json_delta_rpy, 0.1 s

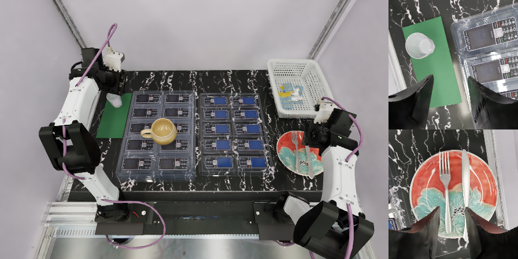R 252 -427 151, 64 -22 -74, -19 -97 12, 32. L 467 347 203, 66 -8 -74, -24 -96 -12, 47. Camera -122 9 856, 51 2 -86, 1 -100 -2

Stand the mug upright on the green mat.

{"right": {"grip": 0.39}, "left": {"position": {"x": -8.4, "y": -11.5, "z": -0.7}, "rotation": {"roll": 1.1, "pitch": 1.0, "yaw": -2.3}}}
